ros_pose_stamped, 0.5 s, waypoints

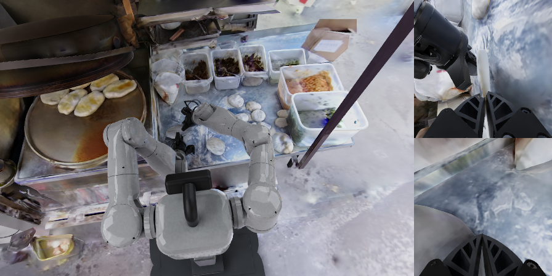R 603 29 21, 40 50 -77, 78 -63 0, 0. L 494 53 71, 90 -8 -43, -43 4 -90, 5. Camera -176 -39 1180, 50 -3 -87, -11 -99 -3
right_pose: {position: {x: 0.6029, y: 0.0286, z: 0.0212}, orientation: {x: -0.849, y: -0.406, z: -0.306, w: 0.146}}
right_gripper: {position: 0.0000}
left_pose: {position: {x: 0.4938, y: 0.0532, z: 0.0707}, orientation: {x: -0.570, y: 0.626, z: -0.394, w: 0.359}}
left_gripper: {position: 0.0045}

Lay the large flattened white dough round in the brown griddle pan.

right_pose: {position: {x: 0.6115, y: 0.0108, z: 0.0435}, orientation: {x: -0.848, y: -0.404, z: -0.310, w: 0.145}}
left_pose: {position: {x: 0.4925, y: 0.0531, z: 0.0818}, orientation: {x: -0.568, y: 0.624, z: -0.396, w: 0.362}}
left_gripper: {position: 0.0000}
